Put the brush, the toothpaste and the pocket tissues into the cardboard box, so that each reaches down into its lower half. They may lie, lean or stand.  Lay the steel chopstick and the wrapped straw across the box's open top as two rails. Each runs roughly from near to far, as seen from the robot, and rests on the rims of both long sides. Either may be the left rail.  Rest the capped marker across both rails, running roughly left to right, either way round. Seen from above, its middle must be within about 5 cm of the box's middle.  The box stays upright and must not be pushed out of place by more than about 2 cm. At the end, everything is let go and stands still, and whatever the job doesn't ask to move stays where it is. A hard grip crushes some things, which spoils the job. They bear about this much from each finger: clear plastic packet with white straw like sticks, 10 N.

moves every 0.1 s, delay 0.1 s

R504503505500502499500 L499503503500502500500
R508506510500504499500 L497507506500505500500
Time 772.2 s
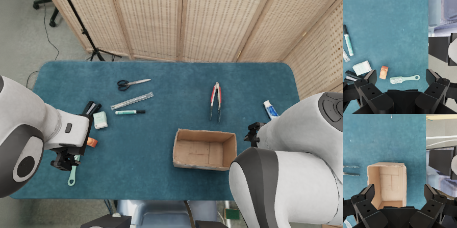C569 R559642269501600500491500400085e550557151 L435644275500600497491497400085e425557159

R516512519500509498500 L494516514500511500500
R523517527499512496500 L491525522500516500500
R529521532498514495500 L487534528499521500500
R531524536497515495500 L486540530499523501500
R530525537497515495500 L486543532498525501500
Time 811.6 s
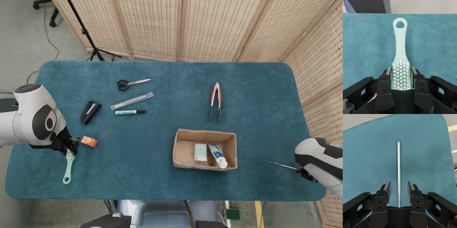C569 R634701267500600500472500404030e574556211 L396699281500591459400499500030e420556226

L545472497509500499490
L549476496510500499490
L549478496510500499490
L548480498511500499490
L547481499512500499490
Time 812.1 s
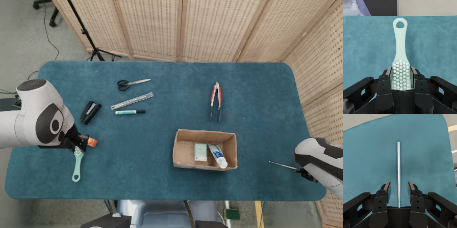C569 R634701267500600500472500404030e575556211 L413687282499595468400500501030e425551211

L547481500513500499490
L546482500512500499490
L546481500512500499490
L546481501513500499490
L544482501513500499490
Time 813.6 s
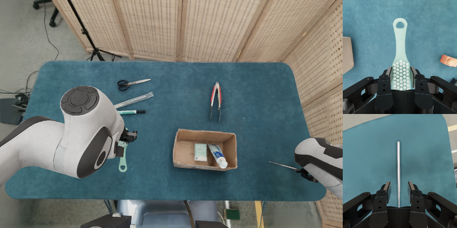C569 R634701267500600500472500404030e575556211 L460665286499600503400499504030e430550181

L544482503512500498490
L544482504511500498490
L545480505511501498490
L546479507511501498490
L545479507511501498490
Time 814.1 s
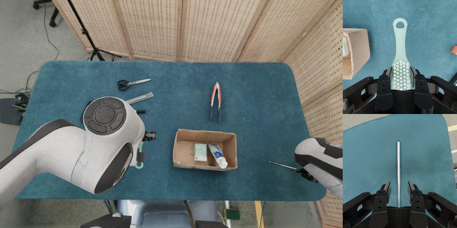C569 R634701267500600500472500404030e575556211 L478657286500599517400499505030e431551176

L545480508511501498490
L545480508511501498490
L544481508511501499490
L544481509511501500490
L545482510511501500490
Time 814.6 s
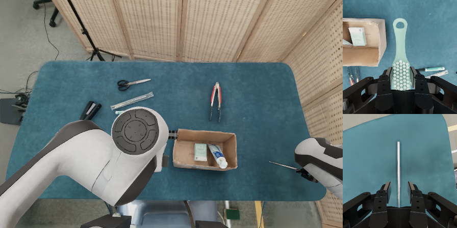C569 R634701267500600500472500404030e575556211 L494649287502596528400500506030e433552174

L546483511511501499490
L547485513511501499490
L548488514511501499490
L549491515510501499490
L551494514510501499490
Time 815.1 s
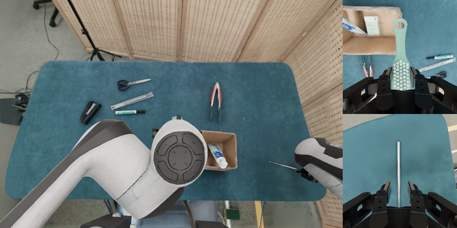C569 R634701267500600500472500404030e575556211 L508642288502592540400499506030e436552175

R500506501 L544510512508502498490
R499511502 L538524509506502498490
R498521503 L525539506503501498490
R498529503 L516547503
R500533504 L510550501
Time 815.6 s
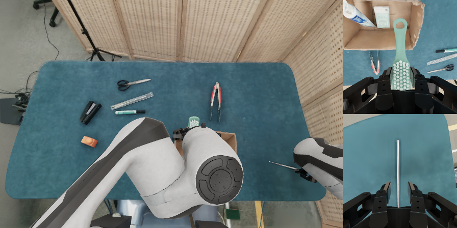C569 R633703267499600499472499404030e575557212 L520647289501588548400498506030e442551181

R503534505 L506552499500502497490
R504530505 L505553496500502497490
R505527506 L505553494500502497490
R506522507 L506553493499502497490
R507518507 L507550493498502496490e488503567
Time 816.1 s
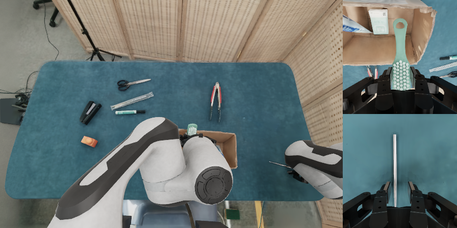C569 R631712266498600498473498404030e579561217 L520666288499586551400496505030e445551195

R507514507 L509539494497502495490
R506510507 L511535495496502495490
R506508507 L511531496496502496490
R505506507 L511527497496502497490
R505506506 L510524497496502497490
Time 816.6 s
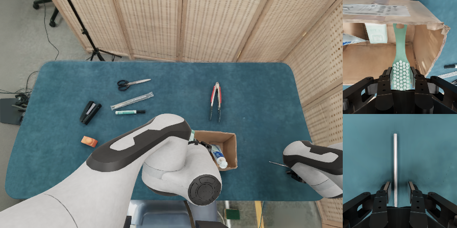C569 R632714266498600498473498404030e581562219 L520677288501586551400498506030e442552209

R505506506 L510521497497502498490
R504506504 L509516497498502498490
R503506503 L509514497
R503505502 L508513497
R503505502 L508514497
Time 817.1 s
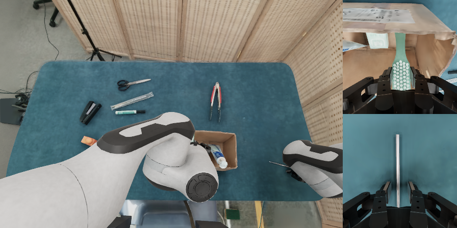C569 R632714267499600500472500404030e581562219 L520682287502587549400499506030e441554218

R503505502 L507515497
R503505502 L507514497
R503505502 L508511497
R503505502 L508509498
R503505502 L508507498
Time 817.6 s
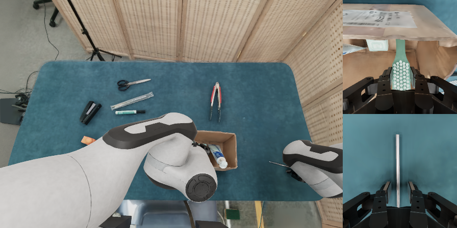C569 R632714267499600500472500404030e581562219 L520685287502587549400499506030e440555222

R503505502 L507506498
R503505502 L507505497
R503505502 L506505497
R503505502 L506505497
R503505502 L504504498
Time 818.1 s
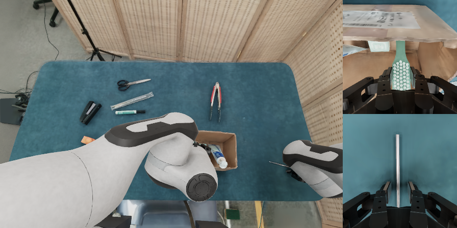C569 R632714267499600500472500404030e581562219 L521685287503587549400500507030e440556223

R503505502 L502502499
R503505502
R503505502
R503505502
R503505502
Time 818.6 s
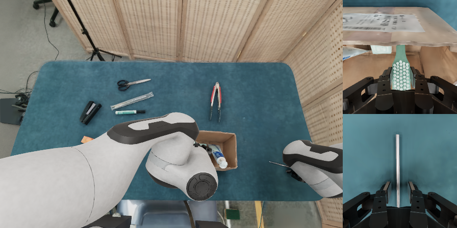C569 R632714267499600500472500404030e581562219 L522686287504588548400500508030e440556225

R503505502
R503505502500499499470 L499499500500500501514
R503505502500499499470 L499499500500500501513
R503506502500500499473 L499499500500500500513
R501505501500500499483 L500499500500500500507
R501505501500500499493
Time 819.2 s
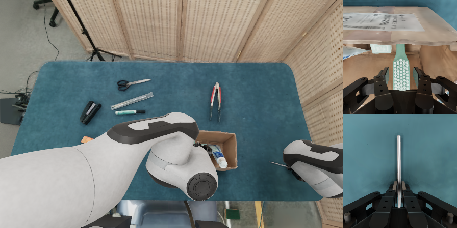C569 R633714267499600500472500404006e581562219 L522686287504587548400500508043e440556225

R500505501
R500505500
R499505500
R499505500
R499505500
R499505500
R499505500
R499499500 L499493496
R499492500 L499487493
R497472500499498500496 L498470483
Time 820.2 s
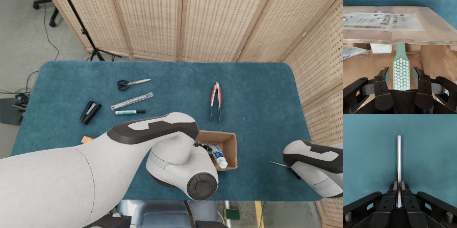C569 R633714268500600501472501404004e581562219 L523685287504588548400500507043e441555221

R494453501499497500496 L496460476
R493455499499497501496 L491462479
R481447498499491501496 L481459484505497503500
R481460494498492500496 L478468490505497503500
R470457493498487500496 L477459488504494501500
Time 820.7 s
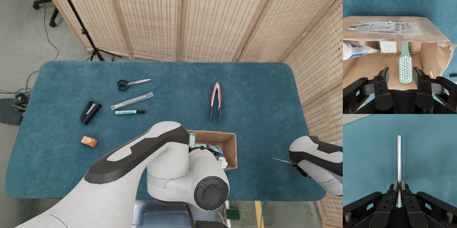C569 R633703271500600502478502402004e576558213 L524673279503590544400500506043e444551200

R461461491497483501496 L471467502501488500500
R454461492498479501496 L464476514499481500500
R450462492498478501496 L459488526497477500500
R449463492498477500496 L459499531494475499500
R450464490498476500496 L462504534492473498500
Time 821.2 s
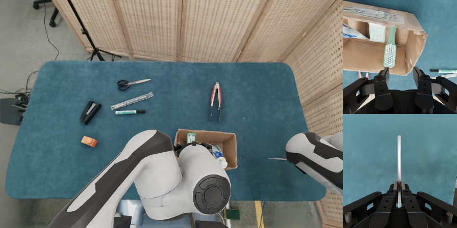C569 R622693273500600501499501400004e568553205 L514664283494589545401499488043e444551186

R451465490498476500496 L466507535492473497500
R452465489498476500496 L470509535491472495500
R453466489498476499496 L472511534491472495500
R453466489499476499496 L472513534491472494500
R453467489499476499496 L472514535492472494500
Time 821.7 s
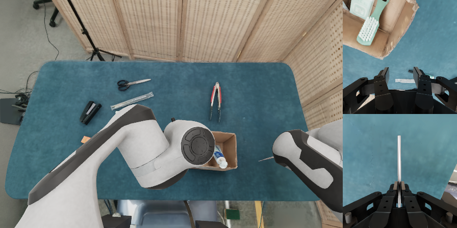C569 R606683276499600501528501404004e558550195 L500664295483592535410499457043e443551194

R453468489498476499496 L472515536492472494500
R453470489498476499496 L472516537493472494500
R453472489498475499496 L472517538494473494500
R453474489499475500496 L472519538494473494500
R453476489499476500496 L472520538495473494500
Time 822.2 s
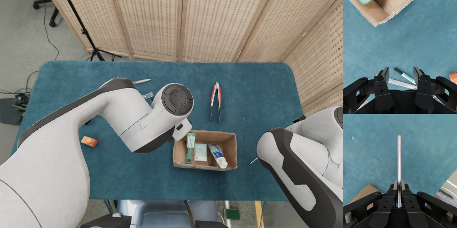C569 R590674278499600501556501417004e552549185 L488668307480596521429501429043e439552209

R452478489499476500496 L472520538495472494500
R451480490499476500496 L472521538495472494500
R450483490498476500496 L472521538496473494500
R450485490498476500496 L472521539496473494500
R450487490498476501496 L471521539497473494500
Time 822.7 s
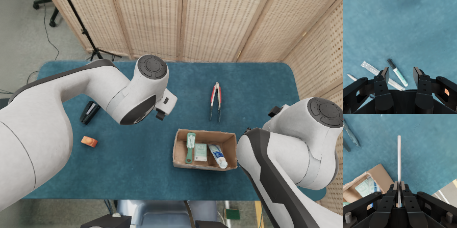C569 R573667280500600500579500439004e549550177 L476673319483598509457501410043e433555223

R451489491499476501496 L471521539497473494493
R452490491499477501496 L471521539498472494493
R452492492498477500496 L471521538498472494495
R452493492498477500496 L471521538498472493500
R453497493498477500496 L473520536498473493500
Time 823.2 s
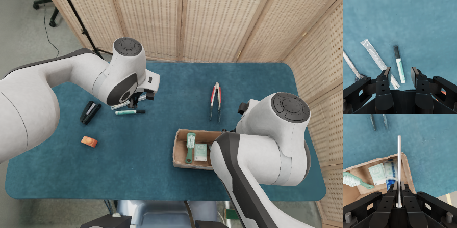C569 R555666282500600501594500467004e549550175 L464678332488599503488502401036e427560235

R455500495498478500496 L475519534498474493500e489520529
R466510495498483500496 L480517529499478493500e492518525
R476519496498488501496 L486515524499482494500
R486523498498492501496 L492512520500485495500
R493525498499496501496 L496511518500487496500
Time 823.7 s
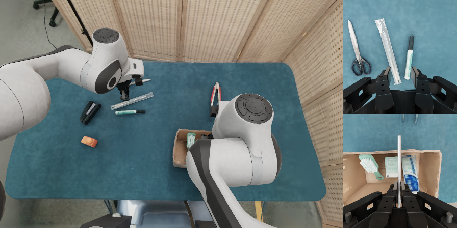C569 R541668282501600500599499490004e549550177 L454683342494600499515500401036e423565242

R497522497 L496511517500488497500
R498518495 L497510515501490497500
R498511494 L497510514501491497500
R499505493 L497510513501491497500
R499501493 L497509513501492497500
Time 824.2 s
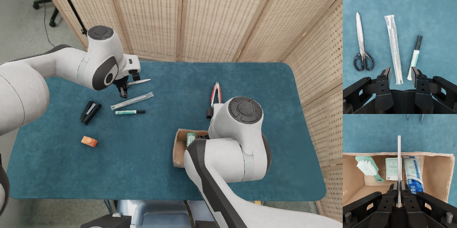C569 R540675283500600499600500492004e549549184 L451684346497600499525500403036e421567245

R499499493 L497509513501493497500
R499499493 L498509512501493497500
R499499493 L498509512501493497500
R499499493 L498509511501494497500
R500499493 L499508510501495498500
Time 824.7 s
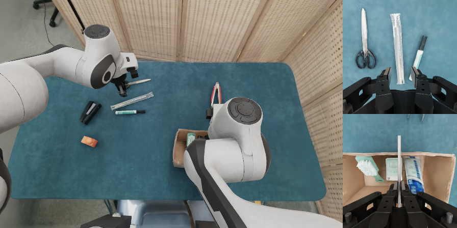C569 R539676283500600499600500492004e549549184 L450685347498600499530500405036e421568246

R500499494 L500508509501496498500
R501499496 L501507508500496498500
R501498499 L501507507500496498500
R501498501 L501507507500497498500
R501499502 L501507506500497498500
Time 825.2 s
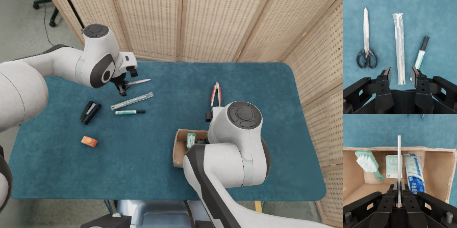C569 R539675281500600499600500493004e549549182 L449685348499600500532500405036e420569246

R500500502 L501506505
L501505504
L501502503
L501500501
hold
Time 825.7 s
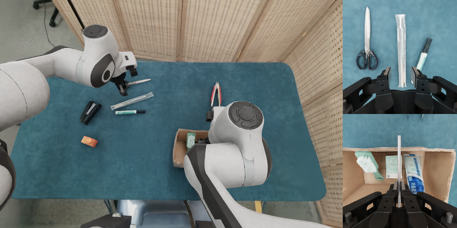C569 R539675281500600499600500493004e549549181 L450687350500600499534499406036e420570248

L500498499
hold
hold
hold
hold
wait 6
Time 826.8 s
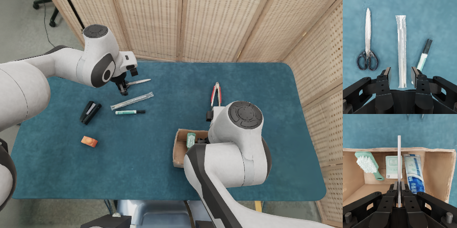C569 R539675281500600499600500492004e549549182 L450687350500600500534499406036e420571248

hold
hold
L500500498
L500501498
L500501498
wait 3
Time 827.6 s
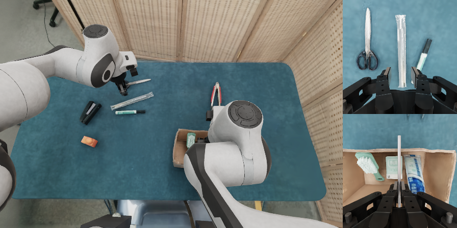C569 R539675281500600499600500492004e549549182 L450687350500600499534499406036e420570248

hold
hold
R500499499500500500514
R500499499500500500512
R500499500500500500511
R500499500
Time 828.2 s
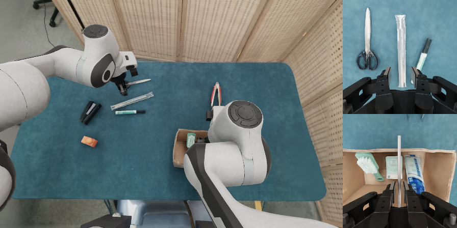C569 R539675281500600499600500492016e549549182 L450687350500600500534499406036e420570248

R500499500
R500499499
R500500499
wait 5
R500493499 L500506500
R500486499 L499511499
R504471500 L499521498
R507459499 L499530498501499500500
R509459499 L500531500
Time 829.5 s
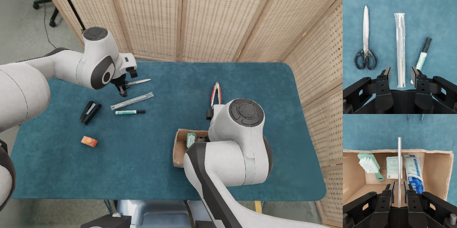C569 R539672282500600499600500492016e549549180 L449689349500600499534499406036e420571248

R522465500 L500536501
R533473500 L500539502
R545483501 L500539503
R553489502498498499500 L500538504
R556492503498498498500 L501534505
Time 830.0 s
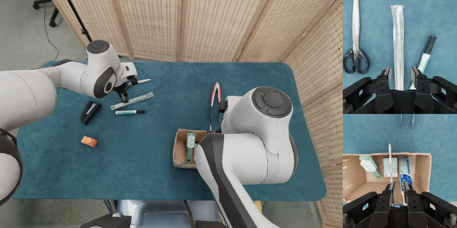C569 R547661283499600501600501490016e551550173 L448701347502600499535499406036e419574252

R556493504498497498500 L501530506
R555494504498497498500 L501526507
R554495505498497499500 L501523508
R554495505497497499500 L501520508
R555496506497497499500 L502518509
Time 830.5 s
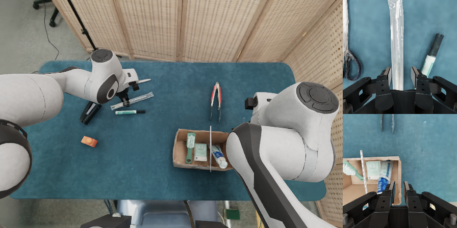C569 R565658284499600502599501490016e552550173 L448709346502600499535499406036e419578255

R555496506497497498540 L502514509501500502492
R555497506497497498540 L502510510501500502492
R555497506497497498540 L501508510501500502494
R556497506496498499540 L501506511
R556497506496498499540 L501506511
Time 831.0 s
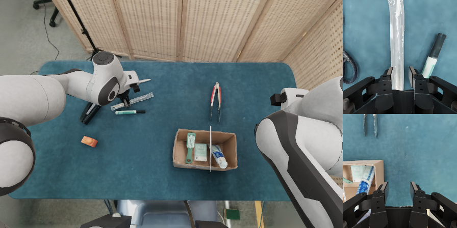C569 R585656287499600502600501490047e554550178 L449712345502600499536498407028e419579256

R553497505496497499537 L501506511
R542499504497497499528 L501506509
R537499503497497499519 L501506506500500501494
R532500502497497499509 L500504503500500500494
R530500501496497499500 L500502501500500500495
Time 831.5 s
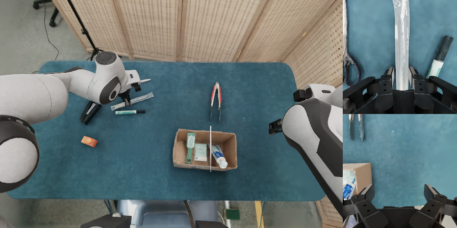C569 R597654289499600502599501490085e556549183 L449713348500600500535500406024e419581258

R527500500496497499500
R525500500497497499500
R522500499497498499500 L499499499
R521500499497498499500 L499499499
R520501498497498499500 L499499499
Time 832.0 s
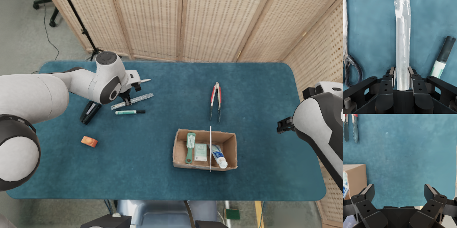C569 R604654290499600502600501490085e558549186 L449714348500600500535500406021e419582258

R519501498497497499500 L499499499
R519501498497497499500 L499499499
R516501497497497499500 L499499499
R513501497497498499500 L499499499
R511502496497498499500 L499499499
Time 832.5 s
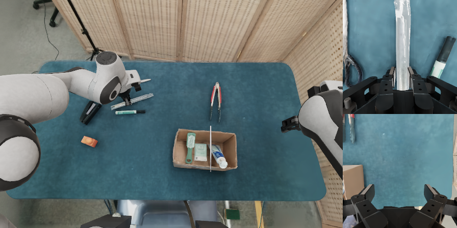C569 R607653290499600502600501490085e558549187 L449714348500600500535500406021e419582258

R510502496497498499500 L499499499
R510502496497498499500 L499499499
R510502496497498499500 L499499499
R509501497497498499500 L499499499
R506501498 L499499499
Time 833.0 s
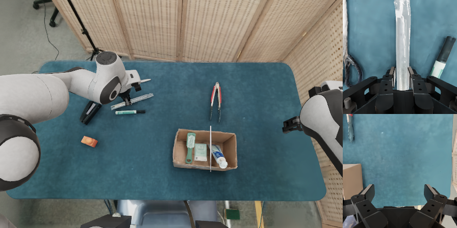C569 R608653290500600500600500491085e558549188 L449714348500600500535500406021e419582258

R503500500 L500499499
L500499499
L499499499
L499499499
L500499498
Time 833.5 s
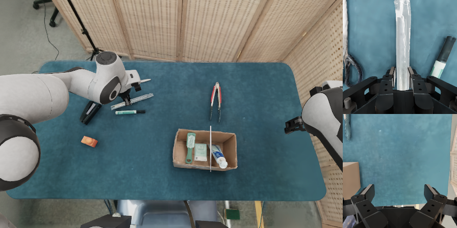C569 R610654289500600498600499492085e559549190 L449714348500600500536500407021e419582258

L501499498
L501499498
L501499498
L501499498
L501499498
L501499498
L501499499
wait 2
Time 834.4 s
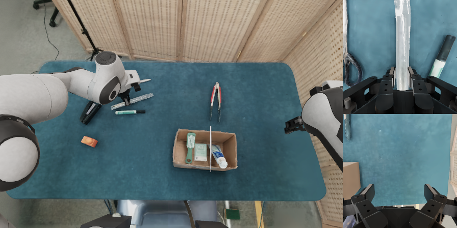C569 R610654290500600498600499492085e559549190 L448713348500600500535500406021e419581258

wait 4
L501500500500500500493
L501500500500500500493
L500500500500500500495
hold
hold
hold
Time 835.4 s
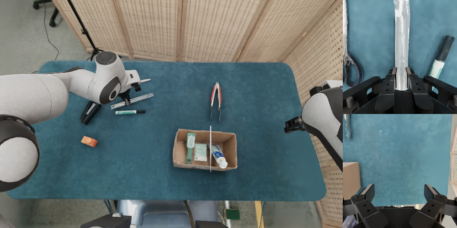C569 R609653289500600499600499492085e559549189 L449713348500600500535500406015e419581257

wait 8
L500493500
L500486500
L502467498
L505449495499498500500
L515444485499494499500
L522445477499490499500
L529457468499486499500
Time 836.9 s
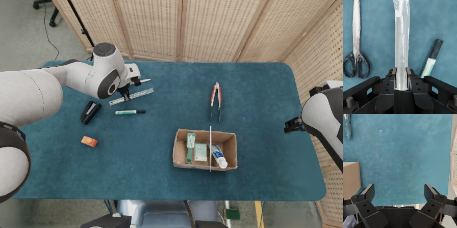C569 R609653289500600499600500492085e559549189 L451699348499600501538502407015e421574252

L532469463498484499500
L533477462498483499500
L534480462499483499500
L534480464499483499500
L534479465499482499500
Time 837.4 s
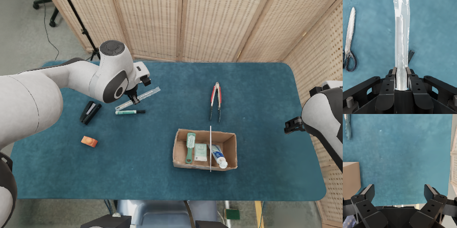C569 R609653289500600498600500492085e559549189 L464689336499600500554501416015e426565242

L534478466500482499500
L533478466500482499500
L533478466499482499500
L533478466499482499500
L533478466499482499500
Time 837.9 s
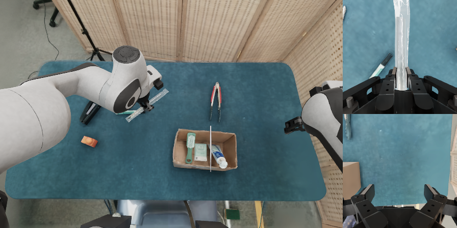C569 R609653289500600498600500492085e559549189 L475683326499600501568501426015e431560233

L534478467500482499500
L534477467500482499500
L534477467499482499500
L534478467499483499500
L534478467499483499500
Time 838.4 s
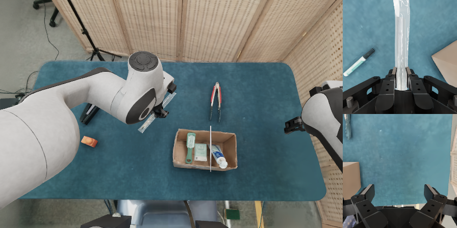C569 R609653289500600498600500492085e559549189 L487675315499600501581501441015e435555224

L534479467499482499500
L534480467499482499500
L535481467500482499500
L536482466500482499500
L536484466499482499500
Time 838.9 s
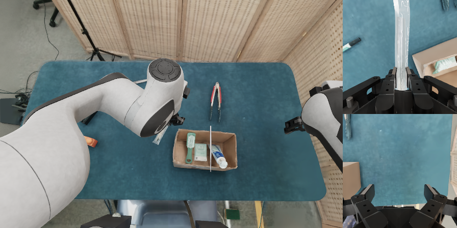C569 R609653289500600498600500492085e559549189 L500668303498600501591502458015e439553215

L536485466499482498500
L537487466499482498500
L537489466499482498500
L537494466499483499500
L535498468499484499500
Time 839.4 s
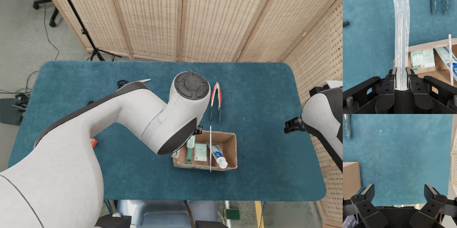C569 R609653289500600498600500492085e559549189 L514664290498600502598502479015e441552209

L527500475498487498500
L518509484498490498500
L512515491498493498500
L510518494498494498500
L512520497499496498500
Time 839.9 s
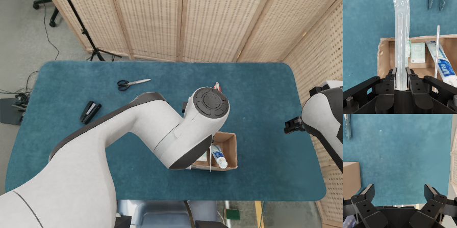C569 R609653289500600498600500492085e559549189 L519665283498600501599503489015e442552208

L513518498500497498500
L513517500500498498500
L512515501500498498500
L511514502
L510513503
